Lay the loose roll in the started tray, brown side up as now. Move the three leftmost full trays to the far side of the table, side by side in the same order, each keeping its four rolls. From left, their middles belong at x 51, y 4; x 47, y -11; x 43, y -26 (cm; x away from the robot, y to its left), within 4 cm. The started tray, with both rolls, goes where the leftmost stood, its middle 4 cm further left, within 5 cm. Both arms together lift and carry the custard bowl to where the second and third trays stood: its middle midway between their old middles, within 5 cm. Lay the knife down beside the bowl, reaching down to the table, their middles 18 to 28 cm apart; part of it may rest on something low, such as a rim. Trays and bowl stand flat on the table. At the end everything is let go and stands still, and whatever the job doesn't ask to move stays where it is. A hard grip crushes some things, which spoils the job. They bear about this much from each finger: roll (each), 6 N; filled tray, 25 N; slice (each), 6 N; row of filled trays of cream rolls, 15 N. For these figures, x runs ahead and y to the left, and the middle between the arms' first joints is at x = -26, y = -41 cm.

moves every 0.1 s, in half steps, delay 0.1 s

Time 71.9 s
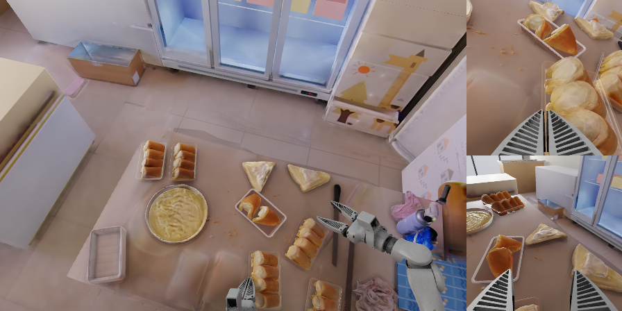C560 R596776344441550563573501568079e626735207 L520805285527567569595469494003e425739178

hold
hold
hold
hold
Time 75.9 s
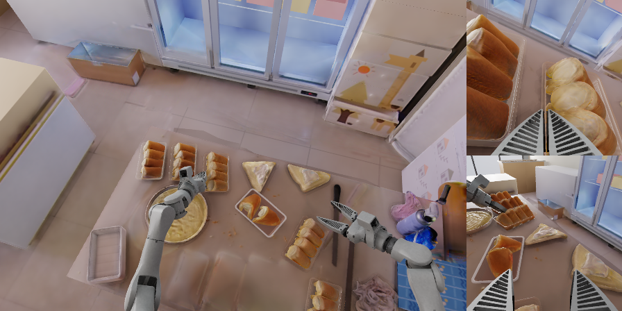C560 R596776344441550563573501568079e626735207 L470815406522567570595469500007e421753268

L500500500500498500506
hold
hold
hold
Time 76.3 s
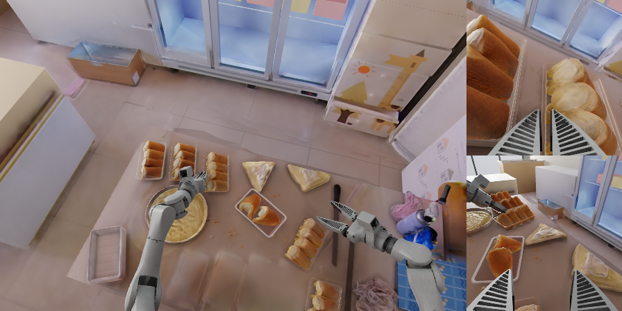C560 R596776344441550563573501568079e626735207 L470815407522567571595469500013e421753268

L489468501
L479438499
L480428496
L487432493501504502500
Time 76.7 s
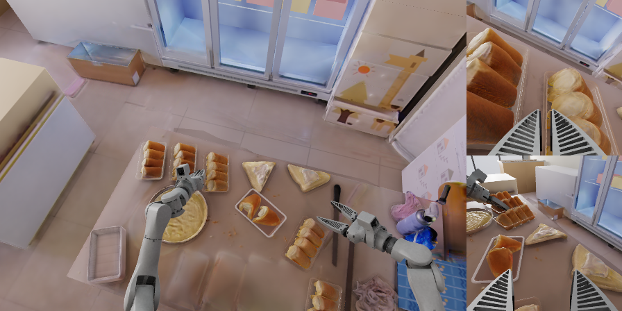C560 R596776344441550563573501568079e626735207 L467806406521567571595469501013e420753267

L510446479503508505505
L529460468504510509505
L562472444506516513500
L586480426509522513500e488508468
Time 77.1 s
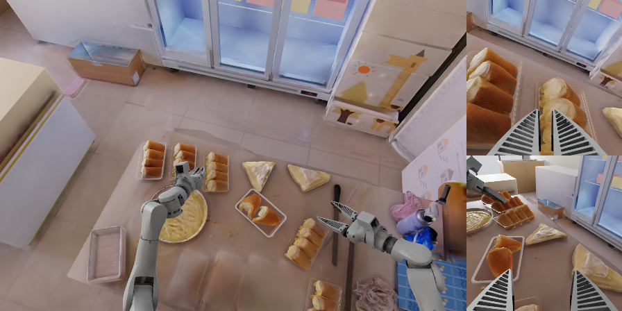C560 R596776344441550563573501568079e626735207 L472796401522566572596474494016e419753265

L602484413510526515500e486506467
L591480414512522519500
L594478415512522519500
L596484414510524520500
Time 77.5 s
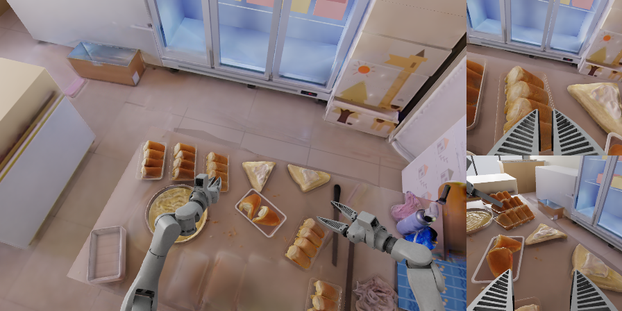C560 R596776344441550563573501568079e626735207 L493792384527563573596486476016e419755261

L596486414510524520500e503502496
L596486416512524519500e505502502
L593488418512524519500
L592490420512524519500
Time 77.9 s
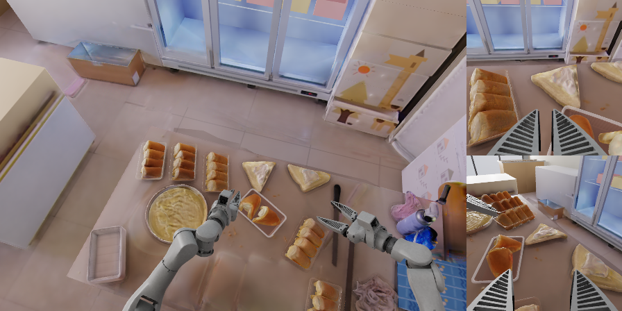C560 R596776344441550563573501568079e626735207 L513789367531561573591501460016e422757260

L596494418512524519500
L595492421513524518500
L595494421513524518500
L594498424513522518500e567524504
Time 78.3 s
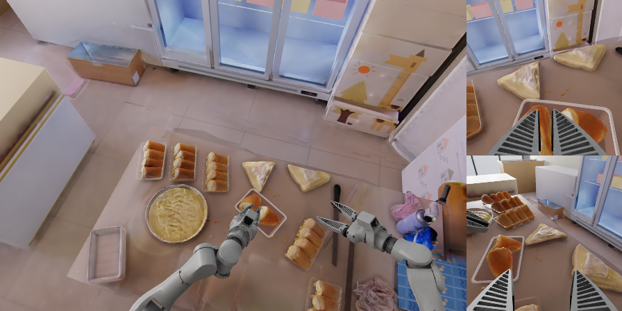C560 R596776344441550563573501568079e626735207 L533790349536560571582516445016e430760262

L595504426513522518500e575524498
L598510419511524517500
L576522437509518513500
L547526465508512512500
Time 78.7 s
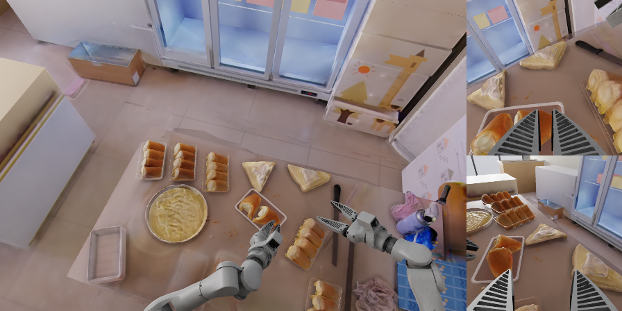C560 R596776344441550563573501568079e626735207 L552792333540559570570529435016e441763262

L520538490505504506500e509504491
L504544504e494506483
L502536495
L498516496
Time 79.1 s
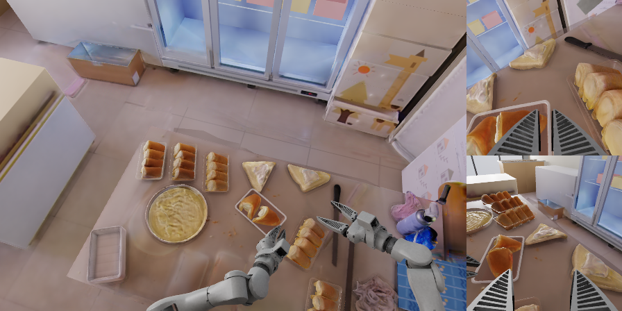C560 R596776344441550563573501568079e626735207 L555799332540558571568533435016e442764262

hold
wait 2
L493526504500502500500
L486548507497504499500
L483536511
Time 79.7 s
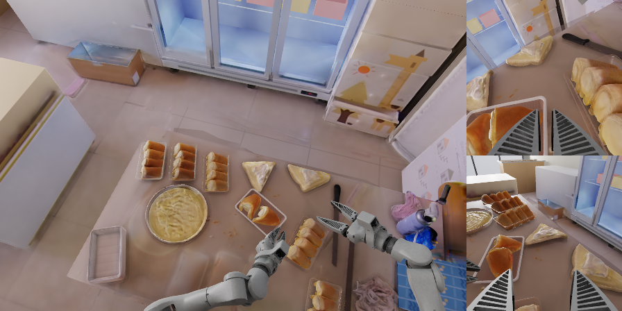C560 R596776344441550563573501568079e626735207 L554804332542558570567531433016e439763262

L484530513
L491532509e487500491
L489534510e487502488
L491530504
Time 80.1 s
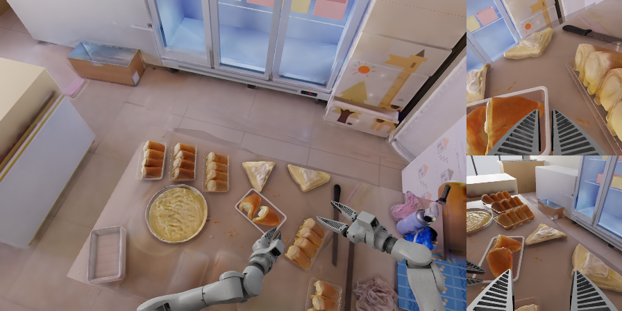C560 R596776344441550563573501568079e626735207 L552810333542558570567532433016e435762262

L492520506
L496518504
L496514504
L496512504
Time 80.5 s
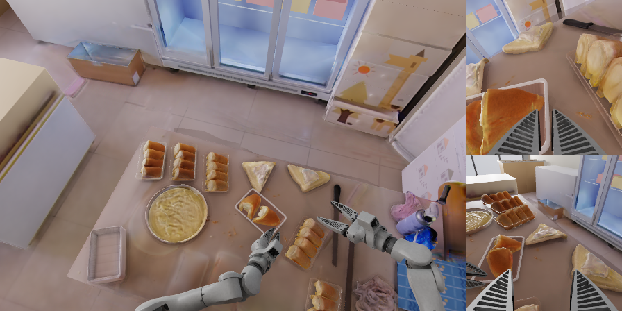C560 R596776344441550563573501568079e626735207 L551813334542559569567531433016e434762262

L496512506
L497512504
L496510504
L497508504
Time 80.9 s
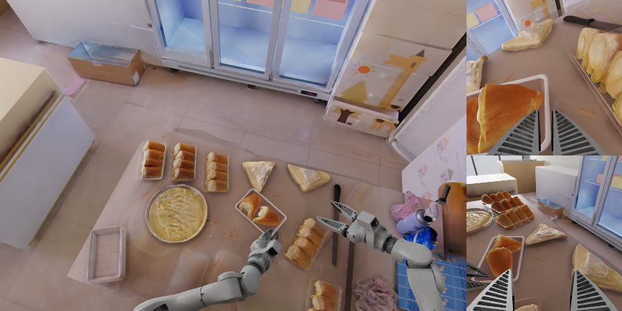C560 R596776344441550563573501568079e626735207 L550816335542559569567532433016e433762262

L499506503503500501495
L499502503503500501495
L499500503500500500494
L498498505500500500495
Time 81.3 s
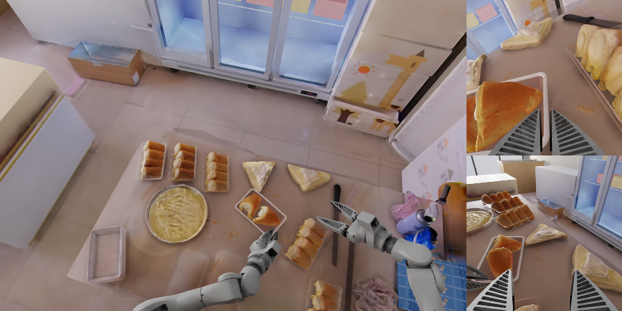C560 R596776344441550563573501568079e626735207 L550817335542558570567532433011e433761262

L500498504500500500495
hold
hold
hold
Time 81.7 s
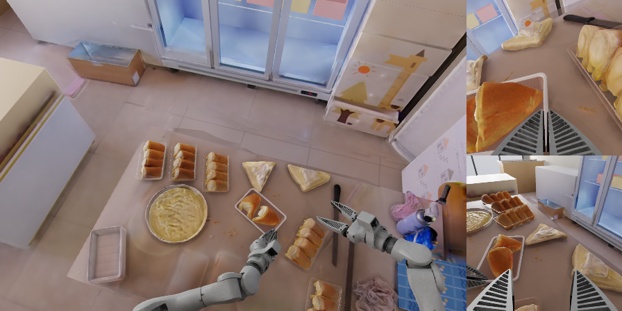C560 R596776344441550563573501568079e626735207 L550816335542558570567532433004e433761262

hold
L499500498500500500496
hold
hold
hold
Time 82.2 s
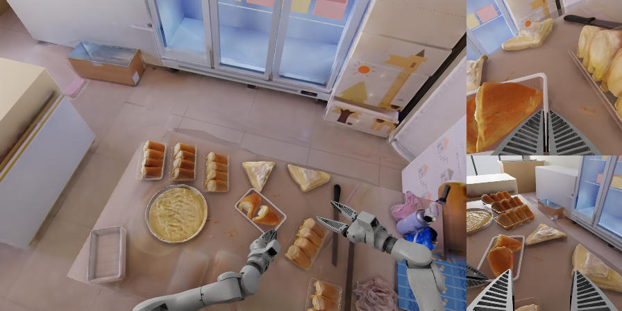C560 R596776344441550563573501568079e626735207 L550816335542558570567532433003e433761262

hold
L500500500500500500507
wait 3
L500476500
L500450500
L501440502
L502446499
L502468499
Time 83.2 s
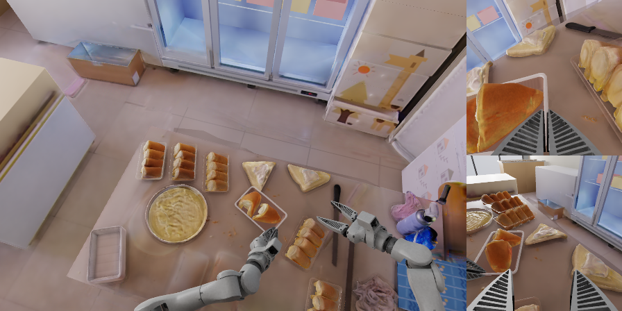C560 R596776344441550563573501568079e626735207 L550807335542558570567532433003e434762262

L501486502
hold
hold
hold
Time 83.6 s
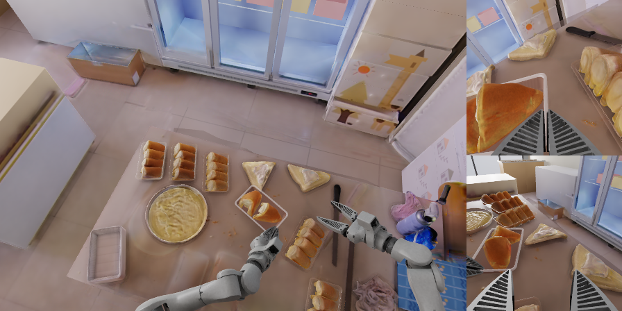C560 R596776344441550563573501568079e626735207 L550805335542558570567532433003e432761261

hold
L471496488
L445494472
L416496453
L401494445
L394496441498502501500
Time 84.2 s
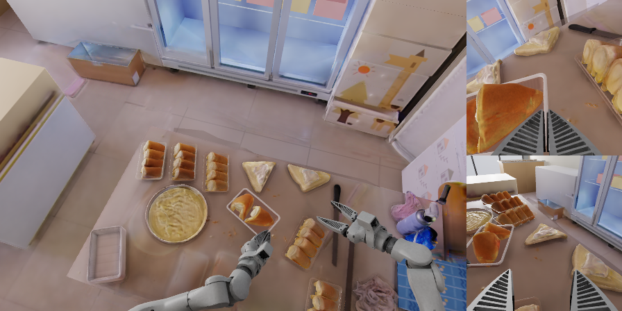C560 R596776344441550563573501568079e626735207 L536803328542558570567532434003e419756255

L395498439
L396498436
L395500434e387378445
L396504431498504501500e397350456
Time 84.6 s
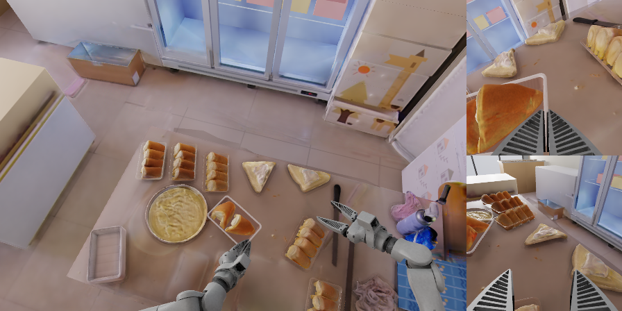C560 R596776344441550563573501568079e626735207 L515800319542557570567532434003e398738247

L396506427
L396510422496506502500
L434512439
L435522425492504502500e489390452
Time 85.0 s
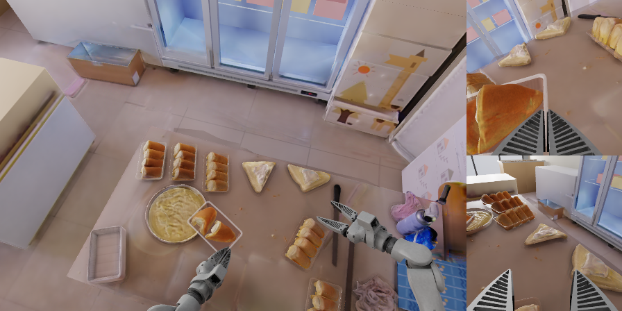C560 R596776344441550563573501568079e626735207 L497797312542555572566535434003e385712242

L415526411489504501500
L383526400489502501500e485402270
L342530387488502504500e494376243
L298542375489502510500e509348247
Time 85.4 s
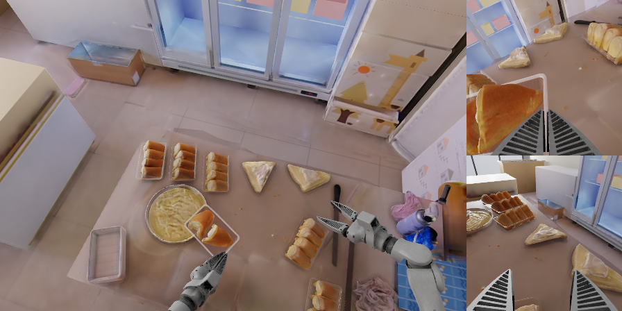C560 R596776344441550563573501568079e626735207 L494794307547551572568531433003e385700226

L273554361488502515500e526336276
L277558350486504516500e541348323
L317546364486502512500e545392381
L372520410493498504500
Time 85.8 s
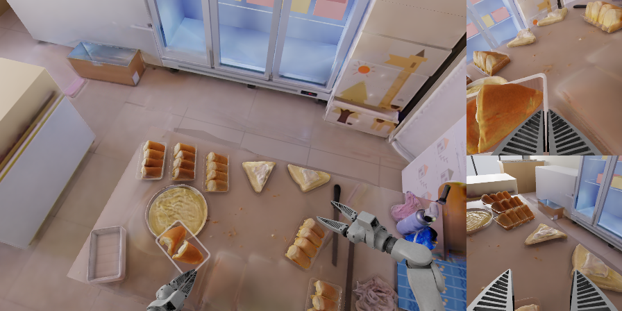C560 R596776344441550563573501568079e626735207 L459802287545558568564532430003e388683197

L397510438
L403514441500502500500e523496457
L427524456e520520461
L444528477
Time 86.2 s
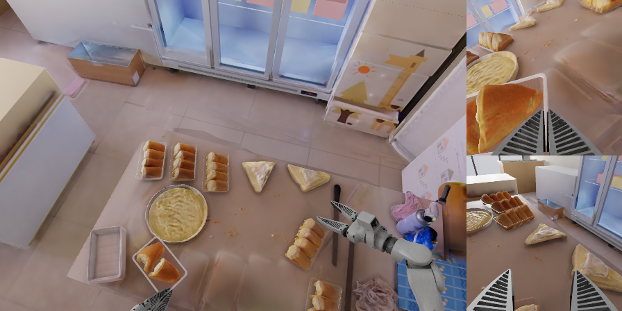C560 R596776344441550563573501568079e626735207 L440805275544559567564532430003e392679189

L477540489
L496550496
L504542503
L504528507
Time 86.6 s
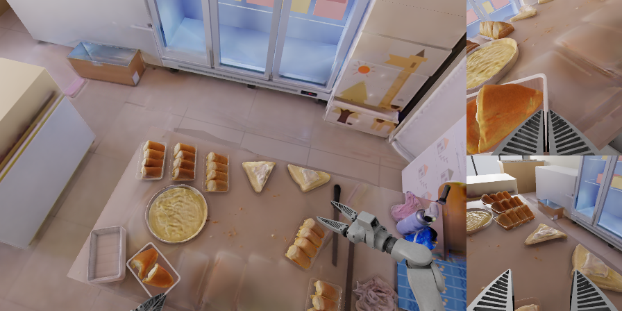C560 R596776344441550563573501568079e626735207 L436814274544559568564532430003e392686188

L504512504
L504504500
L505500497e505504493
L507500496
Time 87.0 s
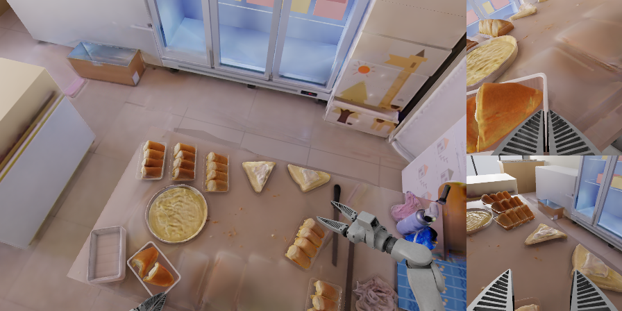C560 R596776344441550563573501568079e626735207 L436816275544559568564532431003e392689188

L507500496
L507500496
L505500497
L504500498
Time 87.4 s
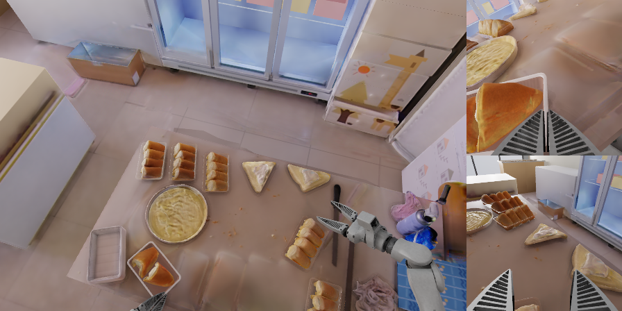C560 R596776344441550563573501568079e626735207 L436816274544558568564532430003e392689187

hold
hold
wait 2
L499500498500500500514
L500500500500500500513
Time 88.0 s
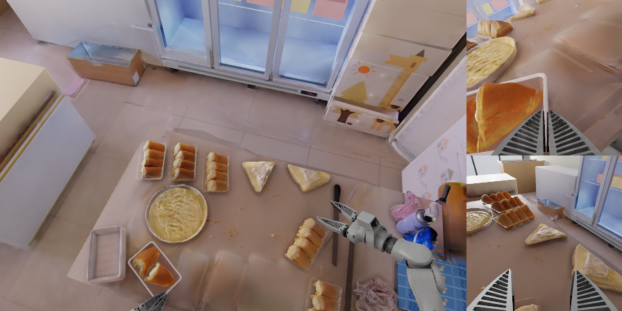C560 R596776344441550563573501568079e626735207 L437816274545558568564532430007e392689187

L500500500500500500508
hold
hold
hold
R472506507497502504460 L507470492
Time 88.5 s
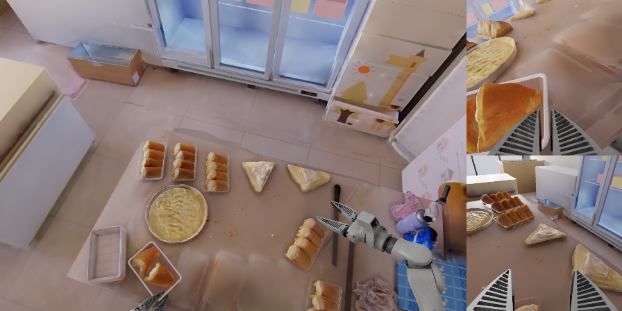C560 R596776344441550563573501568079e626735207 L437816274545558568564532430014e393687187

R443512515494504505460 L514440484
R407516524491506509460 L517412476498500501508
R390516531491506509486 L518400469498500501508
R383514534491506509494 L509418478497496499505e550424452
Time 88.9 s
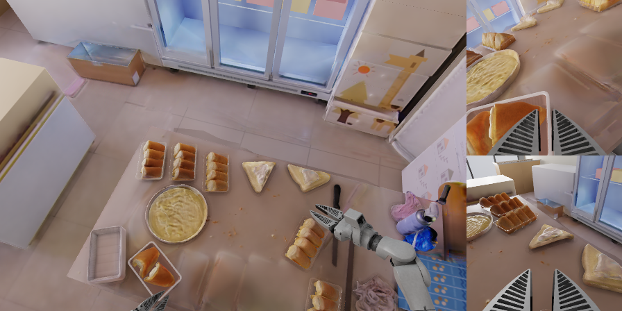C560 R580781347441551562576510564020e625738210 L440799272545558568563533430020e396676183

R384512536491508509500 L499438494496494497500e552452452
R385510538491508509500 L475454535496482491500
R386508540493508508500 L462470557494472483500
R387504543493508508500 L454484577490464476500e504516491
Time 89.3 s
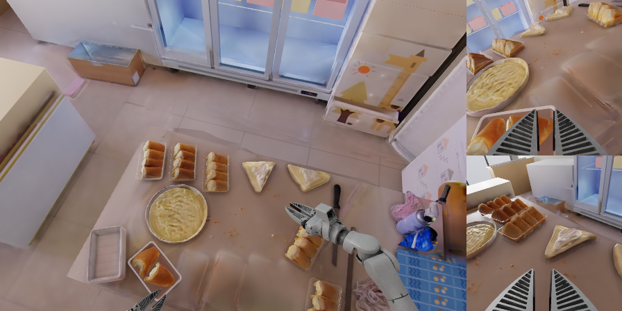C560 R556786353441552562579520558021e622744219 L437789276542557571573526437020e402669178

R386502544494508510500 L450490592487460471500e504530485
R385500547496508509500e433568572 L444494607489456470500
R384500545494508510500e416570569 L447500605487456471500
R379500545493510513500 L449506604487458471500
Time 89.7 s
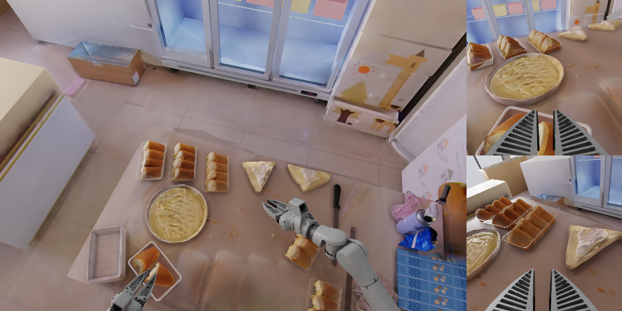C560 R534791360442554562581528552021e611755231 L425788296531555577592504461020e400674179

R381502544493510513500 L452510600488458468500e479554515
R380506542493508513500 L451516603488458468500e478566518
R380506542490508512500 L449516608489456470500
R382510541490510512500 L449522608488458472500
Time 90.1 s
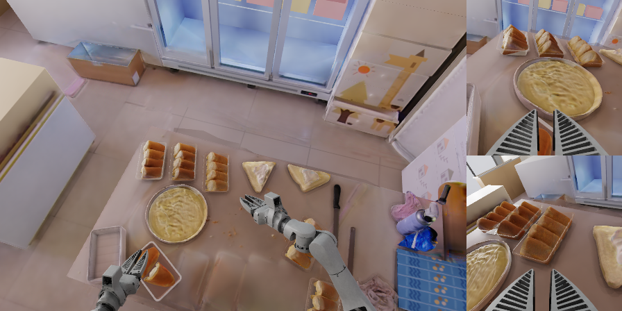C560 R511795367443554562582537544021e592765242 L414791316518557580598479493020e395684185

R377508540490510512500 L450524606487458471500
R383510539492510511500 L451524607489458470500
R386508540492508511500 L451526607490460471500
R409506532494506510500 L462520589493468477500
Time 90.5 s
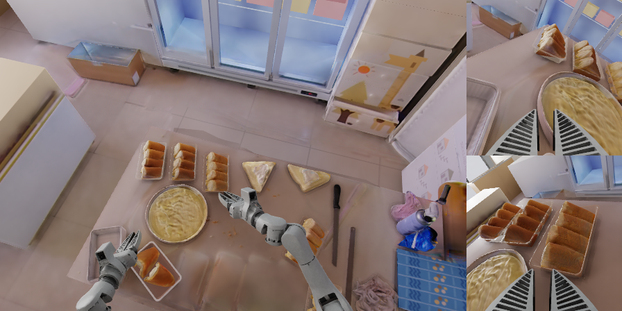C560 R487799373443555561582546536021e573767249 L403798335506561579588459525020e389696195

R433502527496506506500e432494516 L472510573494476483500e488546551
R468500516e458496505 L485502541498488492500e495528525
R484496504 L496494520
hold
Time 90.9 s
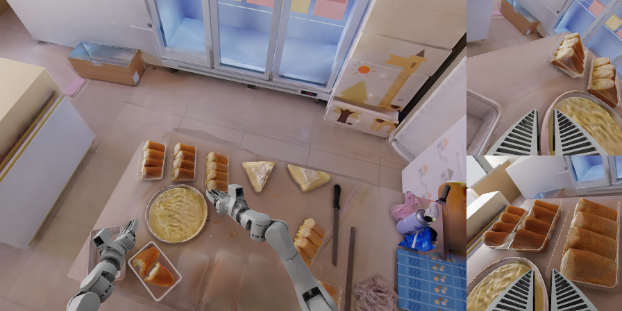C560 R479799376443554562581549533021e564767252 L399800344502563578582454535020e386702203

hold
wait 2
R490526498 L513524504
R481548494 L527544509
R485536492 L517528512
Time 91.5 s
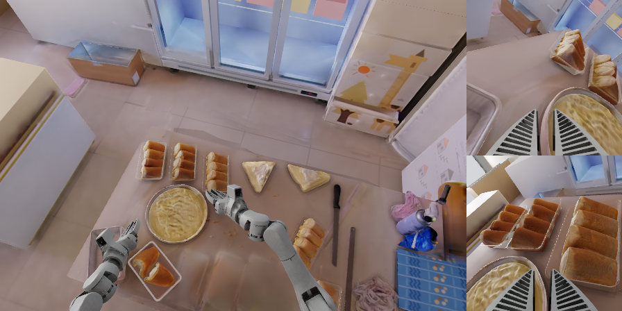C560 R477804376443554562581548533021e563767251 L403805344503563577581454535020e386704205

R487532493 L509518513
R485534492 L512528510
R484536490 L512528510
R486528494 L506520513
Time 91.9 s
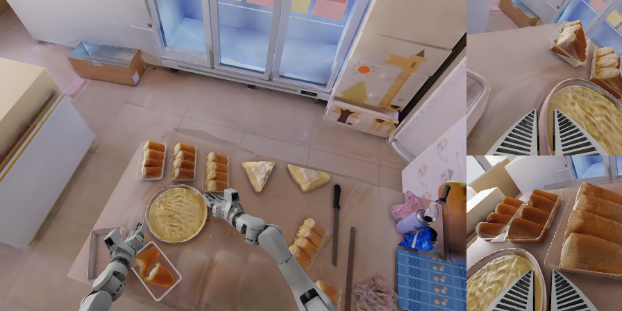C560 R475810375443554562581548533021e563767250 L406811345503563578581453535020e386708209

R488518495 L503512510
R491514496 L502510508
R491514496 L503510505
R491514496 L502510504
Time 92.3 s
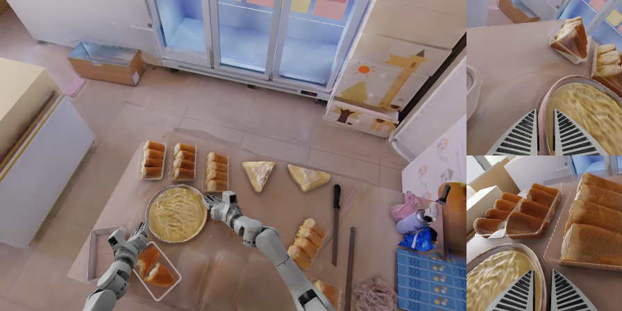C560 R473813374443554562581548533021e562767249 L407814346503563578581453535020e386710211

R493510495 L500508504
R493510495 L502510504
R493510495 L502508504
R493510495 L502508504
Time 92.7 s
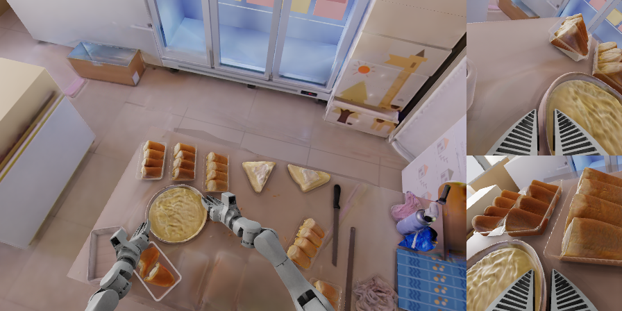C560 R472815374443554562581548533021e561768249 L408815347503563578581453535020e386711213

R494506496498500501479 L499504503498498501479
R496504497498500501479 L496500502498498501479
R499504498500500500494 L499498503500500500494
R501504497 L499498503500500500495
